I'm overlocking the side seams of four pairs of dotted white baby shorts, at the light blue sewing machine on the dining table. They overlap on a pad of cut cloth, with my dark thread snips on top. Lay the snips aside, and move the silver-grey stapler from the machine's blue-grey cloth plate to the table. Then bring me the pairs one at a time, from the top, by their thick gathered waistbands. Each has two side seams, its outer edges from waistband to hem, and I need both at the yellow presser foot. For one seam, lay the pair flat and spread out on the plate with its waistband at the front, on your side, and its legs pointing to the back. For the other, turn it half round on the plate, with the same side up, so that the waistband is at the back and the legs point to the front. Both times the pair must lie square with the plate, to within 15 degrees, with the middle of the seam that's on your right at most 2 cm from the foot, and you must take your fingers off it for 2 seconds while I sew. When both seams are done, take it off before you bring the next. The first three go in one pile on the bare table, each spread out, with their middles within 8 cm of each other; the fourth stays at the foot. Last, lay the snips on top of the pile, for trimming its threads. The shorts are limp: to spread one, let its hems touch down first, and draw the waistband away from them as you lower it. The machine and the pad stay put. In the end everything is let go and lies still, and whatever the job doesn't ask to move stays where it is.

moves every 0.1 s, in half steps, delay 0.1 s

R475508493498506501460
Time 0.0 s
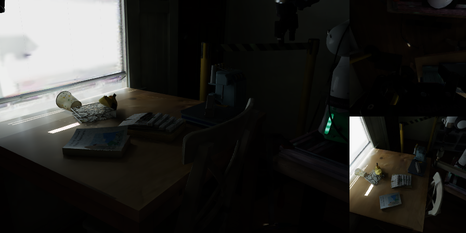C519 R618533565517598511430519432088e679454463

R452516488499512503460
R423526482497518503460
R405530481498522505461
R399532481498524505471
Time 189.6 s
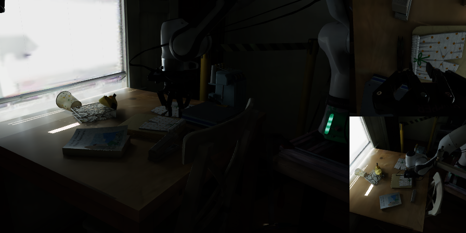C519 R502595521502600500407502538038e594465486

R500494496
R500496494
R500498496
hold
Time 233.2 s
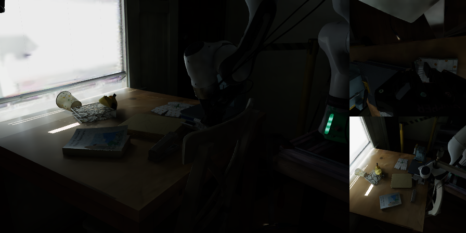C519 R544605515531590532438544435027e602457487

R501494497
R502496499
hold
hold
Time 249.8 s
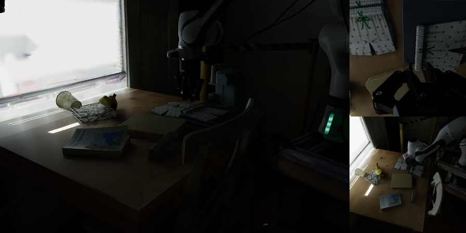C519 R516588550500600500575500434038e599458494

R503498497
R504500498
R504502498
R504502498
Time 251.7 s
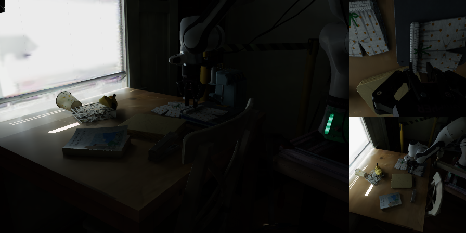C519 R519593547502600498575497434038e598459495

R486538514506502504500
R488532514505502502500
R488528514
R488522514
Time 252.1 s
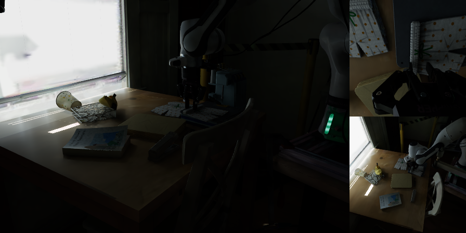C519 R519595546502600498575497434038e597460495

R486518514
R485516515
R485516515
R486516512
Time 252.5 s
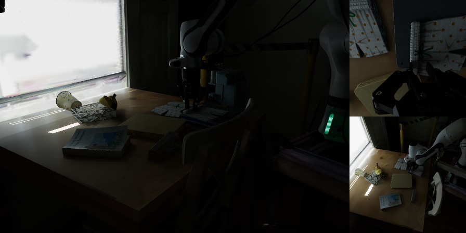C519 R518596547502600499575498434038e596460494

R489512509
R492508506
R494502502
hold
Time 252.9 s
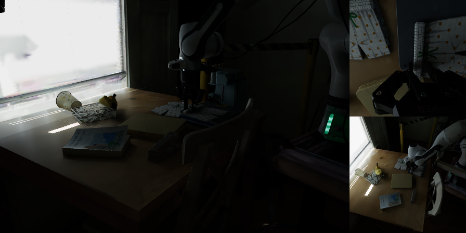C519 R517598548501600500574499433038e595462494

R499496498
R501496497
R504496498
R504496498
R504496498
R504496498
R504496498
R503496497
R503498497
R503498497
R503496497
R503498497
R503498497
R503498497
R506498498
R506500498
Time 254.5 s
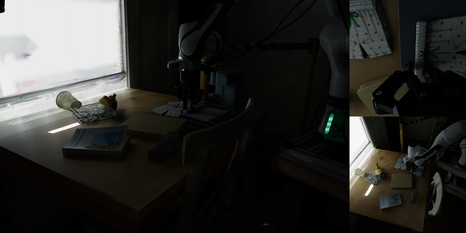C519 R516598548501600500574500433038e594463494

R504500498
hold
hold
hold
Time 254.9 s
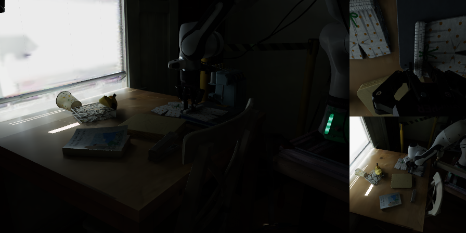C519 R517598548501600500574499433038e595462494

R500500500500500500462
R500500500500500500462
R500500500500500500466
R500500500500500500476
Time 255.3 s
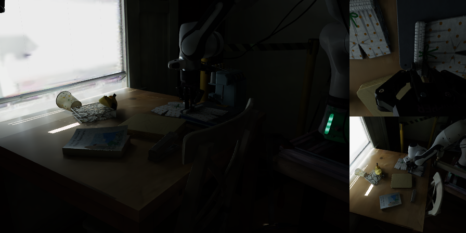C519 R517598548501600500574499433022e595462494

R500500500500500500481
R500500500500500500482
R500500500500500500482
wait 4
R505496511
R508492525
R515492537
R520494544
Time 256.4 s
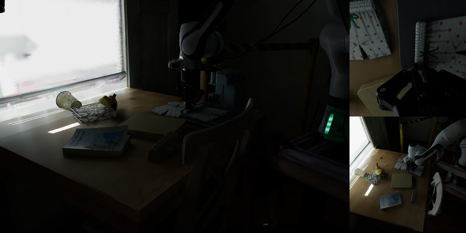C519 R517598550500600500574499433019e595462494

R523496540
R521496535
R518498527
R514498522
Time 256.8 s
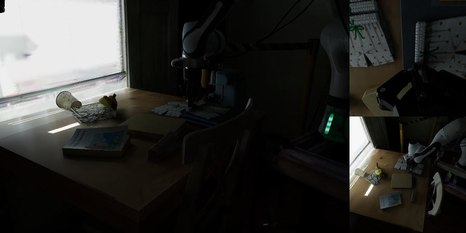C519 R520597555500600499574499433019e595461497

R512498519
R512498519
R512498519
R512498519
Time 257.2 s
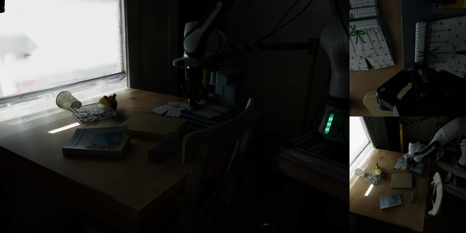C519 R522597557501600499574499433019e595461498

R511498515
R507496512
R504496509
R501496508
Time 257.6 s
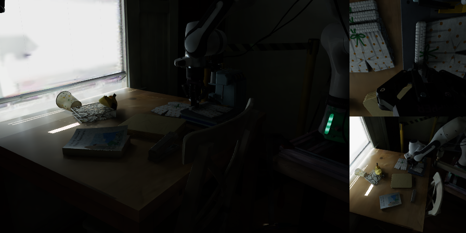C519 R523597559501600498574498433019e596461499

R501498508
R501498508
R501498508
R500498506
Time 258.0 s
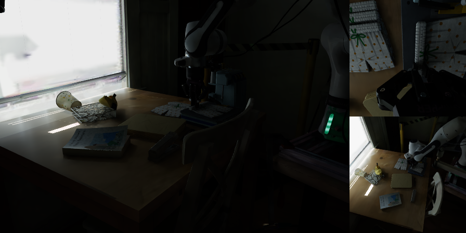C519 R523597559501600499574499433019e596461499

R500498504
hold
hold
hold
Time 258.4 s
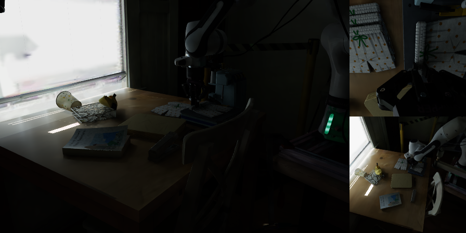C519 R523597560501600500574499433019e596461499

hold
R501500497500500500520
R501500497500500500520
R500500500500500500519
R500498500500500500511
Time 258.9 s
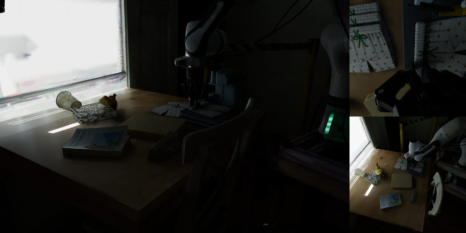C519 R523597560501600500575499433032e596461499

R498478494
R497458488
R491452458500494500500
R488452429497492499500
